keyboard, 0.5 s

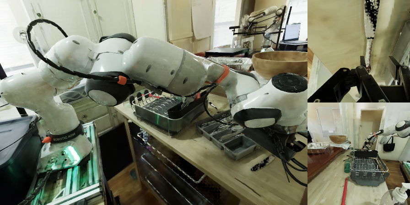R 429 448 448, 35 88 31, -44 -14 89, 38. Camera 496, -5 43 90, 99 11 0

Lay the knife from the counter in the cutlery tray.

> a1 f24 s1 q2
